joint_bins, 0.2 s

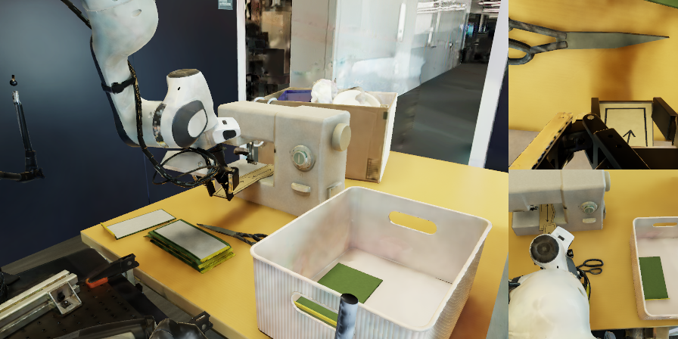R joints 12 32 4 -122 -11 175 7, 627 189 94, 33 11 -94, -31 95 0, 54. Camera 73 -566 493, 63 70 -33, 75 -66 0

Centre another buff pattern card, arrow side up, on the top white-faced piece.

90 126 158 118 121 129 93 40
